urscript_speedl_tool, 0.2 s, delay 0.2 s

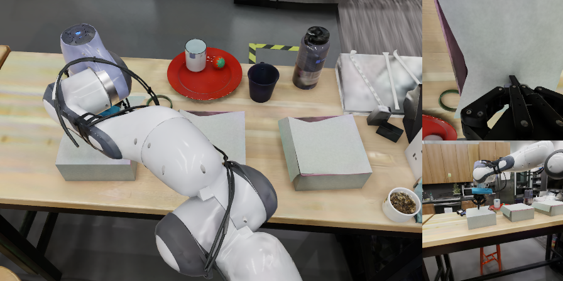R -309 836 683, -11 98 15, -99 -12 2, 0. Camera 941, 0 81 58, 100 0 0

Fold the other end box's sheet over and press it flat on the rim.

speedl(in_tool([0.000, 0.000, 0.000, 0.02, 0.00, -0.02]), a=5)
rq_move(255)
